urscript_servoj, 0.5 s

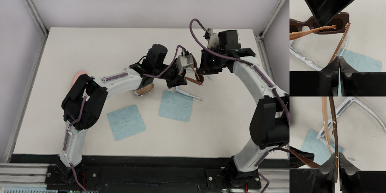R joints 8 97 79 -37 -18 2, 399 -190 143, 51 38 -77, 29 -92 -27, 4. L joints -42 118 85 7 37 16, 359 -131 122, 11 -90 -42, -99 -14 2, 0. Camera -176 17 938, 49 2 -87, 3 -100 -1
servoj([0.1466, 1.6876, 1.3710, -0.6437, -0.3148, 0.0312]) # right
rq_move(242) # right
servoj([-0.7276, 2.0677, 1.4871, 0.1292, 0.6404, 0.2784]) # left
rq_move(255) # left

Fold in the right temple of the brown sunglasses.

rq_move(255) # right
servoj([-0.6897, 2.1848, 1.7188, 0.0057, 0.6952, 0.3202]) # left
